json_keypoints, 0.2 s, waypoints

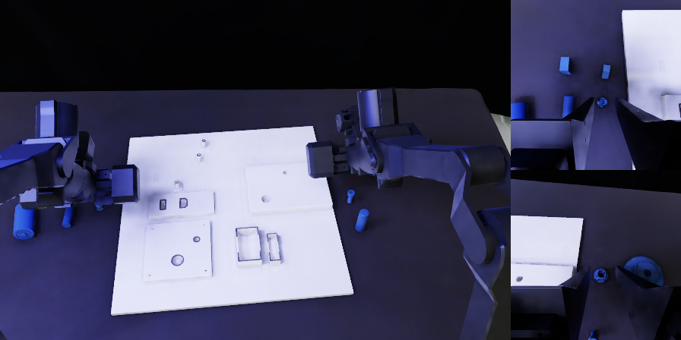R 479 -186 51, 69 9 -72, 13 -99 0, 31. L 396 276 47, 49 3 -87, 6 -100 0, 26. Camera -120 -2 713, 65 -1 -76, -1 -100 0
{"right": {"points": [396.8, -196.3, 138.0, 475.8, -160.3, 51.3, 482.3, -211.2, 51.2]}, "left": {"points": [336.8, 273.2, 151.7, 397.1, 253.7, 47.3, 394.3, 299.2, 47.1]}}

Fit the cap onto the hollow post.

{"right": {"points": [396.9, -196.3, 137.9, 475.9, -160.5, 51.2, 482.4, -211.2, 51.2]}, "left": {"points": [336.5, 273.0, 144.3, 397.0, 253.7, 40.0, 394.0, 299.1, 39.8]}}
